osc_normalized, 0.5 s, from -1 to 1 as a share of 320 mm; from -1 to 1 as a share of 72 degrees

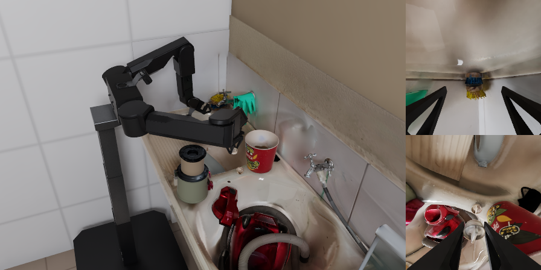R 428 -244 382, 8 -1 -100, 92 39 7, 36. L 501 292 310, 74 27 -62, -34 94 -1, 99. Camera -212 -1445 1393, 31 76 -56, 93 -38 0

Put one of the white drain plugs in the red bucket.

[0.179, 0.007, 0.193, 0.058, -0.032, -0.443, 1.00, 0.000, 0.000, 0.000, 0.000, 0.000, 0.000, -0.98]
